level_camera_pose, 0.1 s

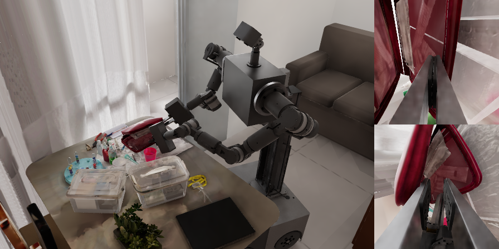R -133 1006 1477, -81 59 -6, 59 81 4, 14. L -195 1068 1402, -57 60 56, 44 80 -41, 0. Camera 1120, 0 56 83, 100 0 0
R467752619419559494559581504014 L451767600443560556544580459000

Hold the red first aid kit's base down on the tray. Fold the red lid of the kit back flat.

R461744623420559490558581508001 L452767600444562554546578458000
